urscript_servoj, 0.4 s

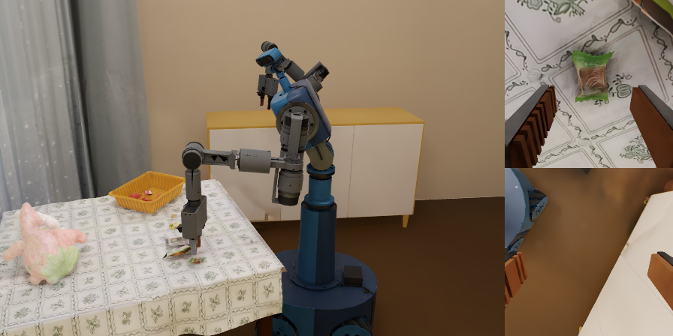R joints 74 -2 -113 107 125 -11, 305 -487 246, 11 1 -99, 60 -80 6, 68. L joints -34 -3 -83 -89 95 11, 385 716 58, 0 0 -100, -2 -100 0, 41. Base. Head 35 43. Camera 20 2032 818, 13 -93 -34, -99 -14 0
servoj([1.2865, -0.0388, -1.9708, 1.8608, 2.1901, -0.1878]) # right
rq_move(0) # right
servoj([-0.5954, -0.0500, -1.4493, -1.5546, 1.6643, 0.1955]) # left
rq_move(102) # left
set_base([0.000, 0.000, 0.0000])
set_head([0.6148, 0.7430])

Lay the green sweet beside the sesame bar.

servoj([-0.4533, -0.0489, -1.4380, -1.5785, 1.5265, 0.2057]) # left
rq_move(106) # left
set_base([0.000, 0.000, -0.0004])
set_head([0.6162, 0.7412])
